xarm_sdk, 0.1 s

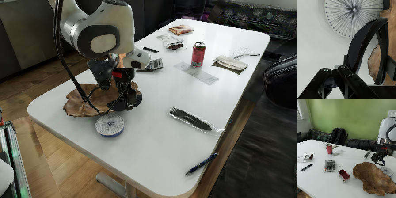R 443 65 88, 1 2 -100, 13 99 2, 60. Camera 176 -471 563, 45 65 -61, 83 -56 0
arm.set_servo_cartesian([443.4, 65.0, 87.7, 179.0, 0.7, 172.4])
arm.set_gripper_position(574)

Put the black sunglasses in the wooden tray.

arm.set_servo_cartesian([447.9, 129.9, 84.4, 179.9, 0.1, 186.7])
arm.set_gripper_position(284)
